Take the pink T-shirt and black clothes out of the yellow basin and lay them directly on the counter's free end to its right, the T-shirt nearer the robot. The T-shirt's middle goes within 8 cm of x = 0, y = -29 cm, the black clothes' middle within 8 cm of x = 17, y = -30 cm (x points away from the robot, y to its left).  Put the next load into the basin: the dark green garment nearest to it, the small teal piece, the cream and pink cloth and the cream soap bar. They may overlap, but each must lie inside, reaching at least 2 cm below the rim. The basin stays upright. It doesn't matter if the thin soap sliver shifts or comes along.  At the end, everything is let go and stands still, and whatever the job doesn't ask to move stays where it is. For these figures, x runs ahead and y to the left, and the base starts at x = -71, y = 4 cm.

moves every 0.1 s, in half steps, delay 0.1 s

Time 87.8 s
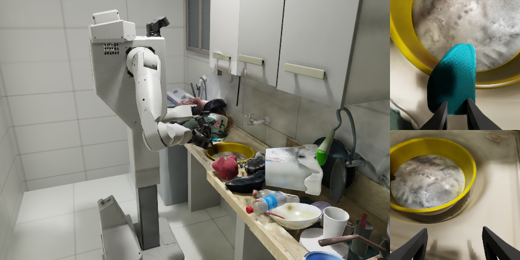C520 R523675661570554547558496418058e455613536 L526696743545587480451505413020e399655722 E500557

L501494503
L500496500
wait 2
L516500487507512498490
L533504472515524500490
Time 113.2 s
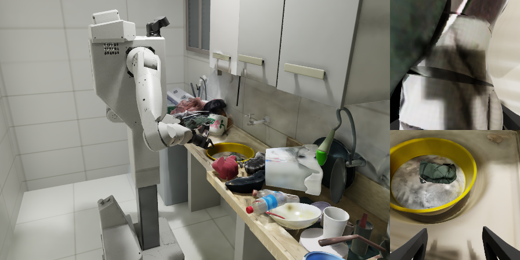C520 R523675661570554547558496419058e455613536 L489704778538574555556529423065e363648730 E500557

L519452441496504494490
L521442442496514490490e484494485
L522434444495524485490e471486512
L525428443494528483490
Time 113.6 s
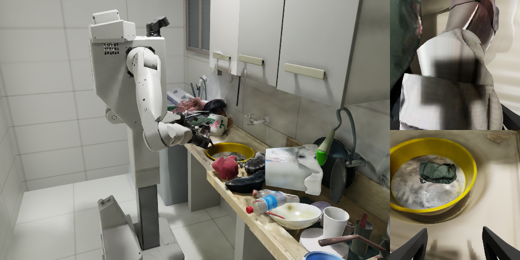C520 R523675661570554547558496419058e455613536 L495693766548573548550522416065e361648729 E500557

L525426448496530483490
L526422452499528482490
L528420453499528482490e483476579
L523434460498524484490e491476576
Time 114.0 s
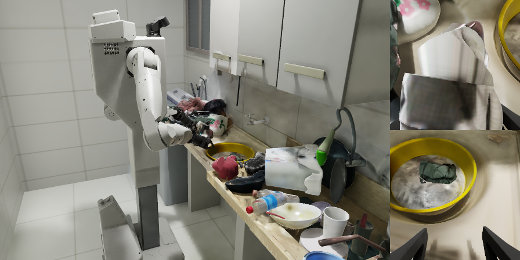C520 R523675661570554547558496419058e455613536 L500679755565567535535515407065e357645738 E500557

L517448468498520488490
L514462491501510492490
L510478497
L505490498
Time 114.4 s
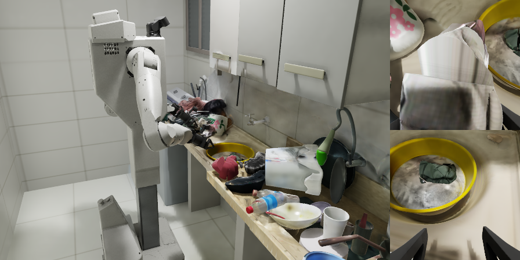C520 R523675661570554547558496419058e455613536 L502674750571565528526513404065e355642746 E500557

L503492497
L503492499
L503492499
L501494498
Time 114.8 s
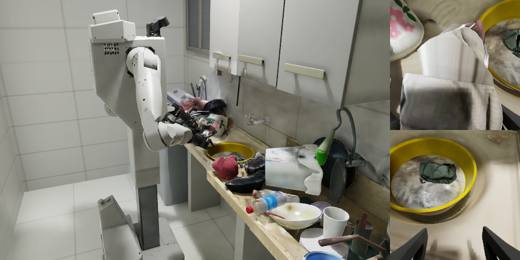C520 R523675661570554547558496419058e455613536 L502674750571565528526512404065e356642746 E500557

L501496498
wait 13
L511492494497514501490
L524484488497528503490
L535474493499538502490
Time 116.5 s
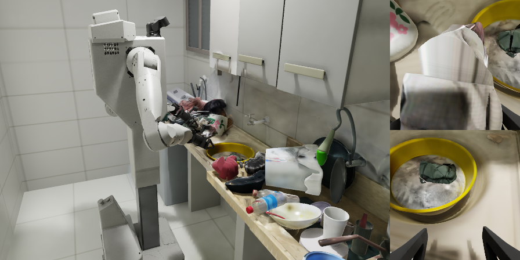C520 R523675661570554547558496419058e455613536 L504673746573566517516509402064e357641752 E500557

L541468499500542500490e547456635
L545472496497544501490e557448642
L546478493497548503490e568444637
L552482489499550504490e580446623
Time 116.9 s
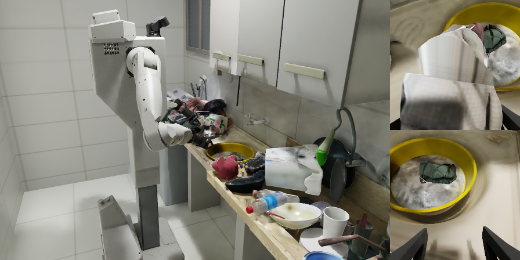C520 R523675661570554547558496419058e455613536 L511669742574566493487504401064e366635772 E500557

L558484489499550502490e589448607
L568492476499552502490e605458587
L575498463500556504490e623464575
L587508451502560505490e642472559
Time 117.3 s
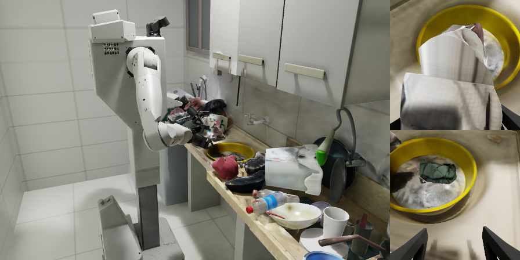C520 R523675661570554547558496419058e455613536 L518669737569567473462502408064e378629786 E500557

L599512441502566505490e664476548
L610520430502572505490e684478535
L618524420504578506490e703480521
L622536415503584508490e714480510
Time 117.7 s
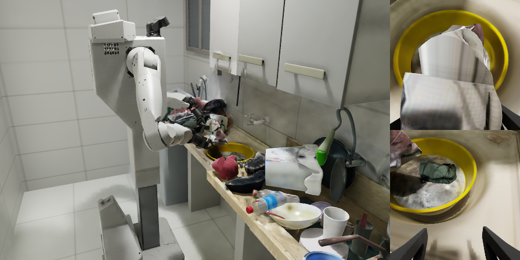C520 R523675661570554547558496419058e455613536 L527671730560568458442501419064e393628790 E500557

L620544410503590508490e726478496
L604536428503578508490e697478493
L600564432504568510490e690486473
L598592438506560511490e683494453
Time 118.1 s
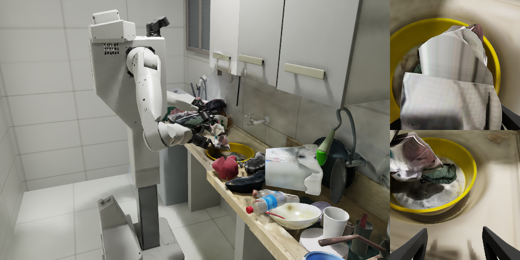C520 R523675661570554547558496419058e455613536 L536677720546569443423499437064e411628789 E500557

L583622449506546513490e658506438
L564642459505534515490e632514428
L540634480510522517490e600514432
L522616498515510517490e571508447
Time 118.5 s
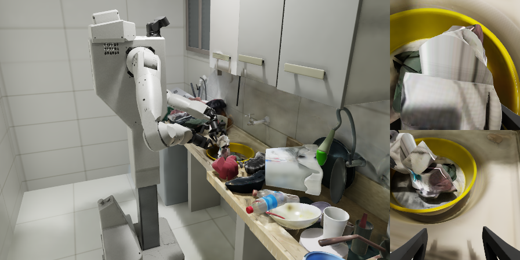C520 R523675661570554547558496419058e455613536 L545700714526574438411494455064e430629782 E500557

L507582514519504518490
L502558522524502520490
L503550536529502520490
L506548535527502517490
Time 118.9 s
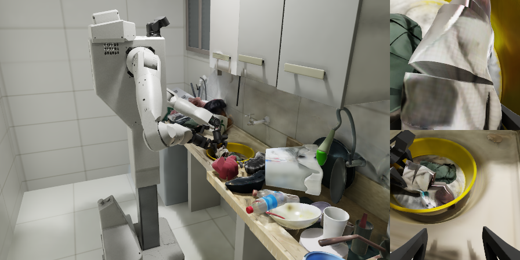C520 R523675661570554547558496419058e455613536 L543717718511586451410488457064e440629775 E500557

L505540526522500515490
L504536523521500513490
L507520520513498505526
L510508517508496501526
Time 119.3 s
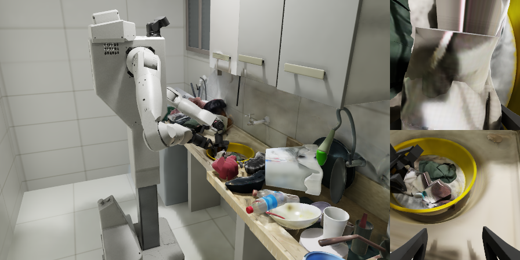C520 R523675661570554547558496419058e455613536 L542723720502592460410484459066e446628772 E500557

L507504514504496500523
L503500508502498501505
L503498503
L501498503
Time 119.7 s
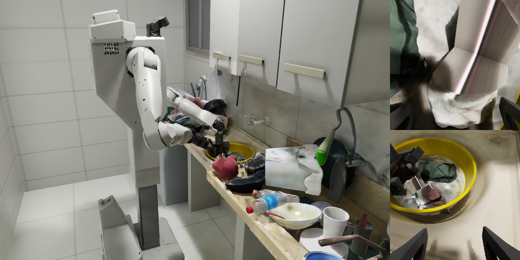C520 R523675661570554547558496419058e455613536 L543724722503592462411485457089e447628771 E500557

hold
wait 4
L494464504
L490432509
L485400516
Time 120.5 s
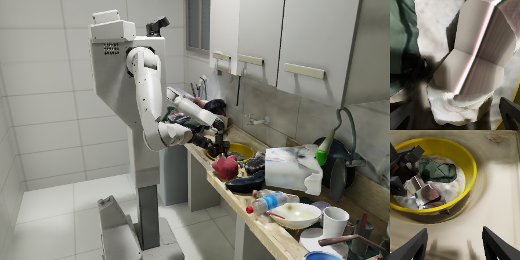C520 R523675661570554547558496419058e455613536 L542719720502593462411485458089e445626775 E500557

L484388535
L477390547506496491500
L470398553509496484500
L457410560513494477500
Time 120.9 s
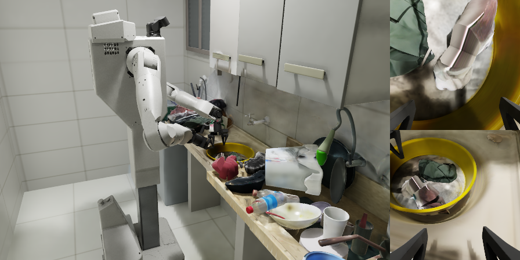C520 R523675661570554547558496419058e455613536 L540697727509593465411492455089e437620788 E500557

L449416568517492474500
L439424571519492475500
L435428571519492475500
L445442558514492480500
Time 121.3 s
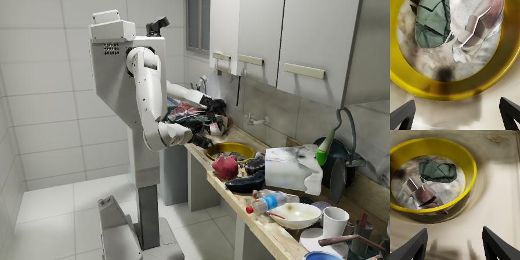C520 R523675661570554547558496419058e455613536 L533679739530593478415516450089e422614800 E500557

L454454546510494485500
L473480526505498493500
L483496506
L493500497
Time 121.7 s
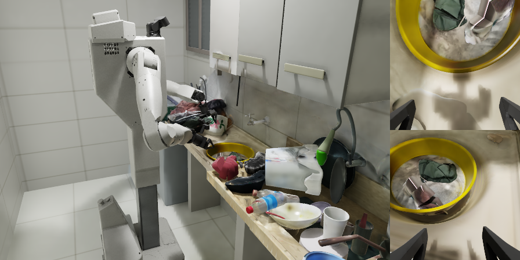C520 R523675661570554547558496419058e455613536 L528673746538591484418525449089e412610806 E500557

L493502497
L494502498
L493502497
L494500498
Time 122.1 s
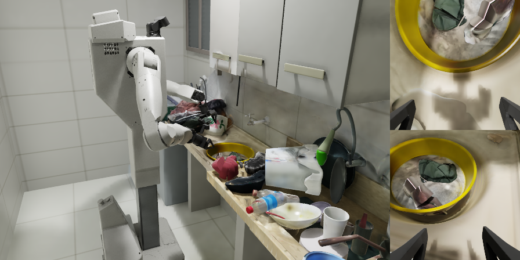C520 R523675661570554547558496419058e455613536 L527673746538591483418525449089e412610806 E500557

hold
hold
hold
hold
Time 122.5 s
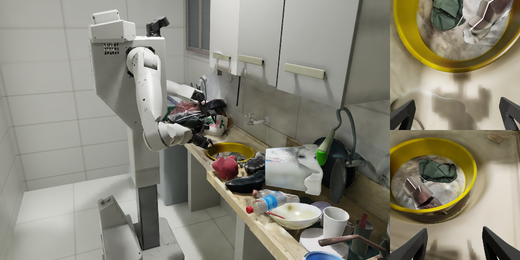C520 R523675661570554547558496419058e455613536 L527674746537591483418524449089e412610806 E500557

hold
hold
hold
hold
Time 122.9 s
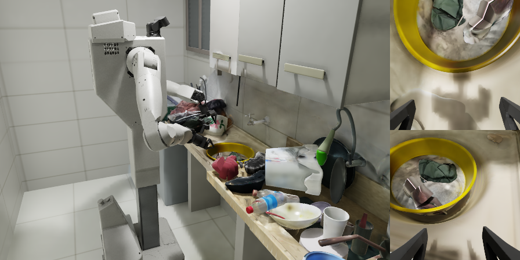C520 R523675661570554547558496419058e455613536 L527674746537591483418524449089e412610806 E500557

hold
hold
hold
hold
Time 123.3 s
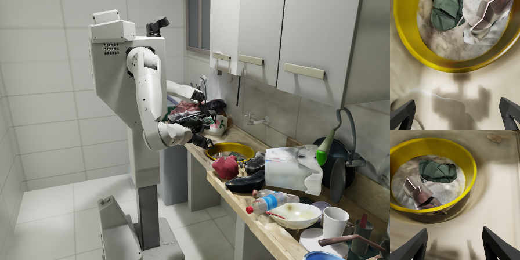C520 R523675661570554547558496419058e455613536 L527674746537591483418524449089e412610806 E500557

hold
hold
hold
hold
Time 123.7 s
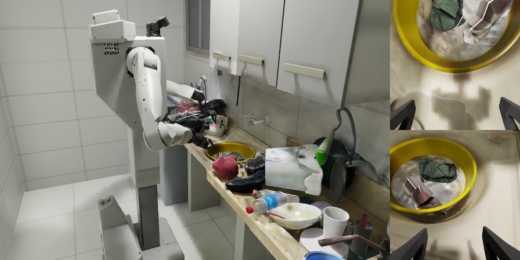C520 R523675661570554547558496419058e455613536 L527674746537591483418524449089e412610806 E500557

done
